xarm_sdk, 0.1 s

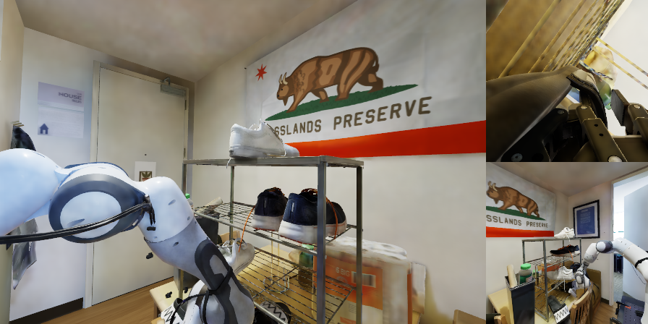R 769 6 81, 92 26 -29, 7 62 78, 30. Camera 257 -506 601, 66 75 3, 75 -66 2
arm.set_servo_cartesian([768.7, 6.0, 80.6, 110.3, 33.8, 117.7])
arm.set_gripper_position(289)

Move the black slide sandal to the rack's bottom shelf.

arm.set_servo_cartesian([769.2, 0.4, 84.2, 110.0, 34.9, 117.3])
arm.set_gripper_position(292)
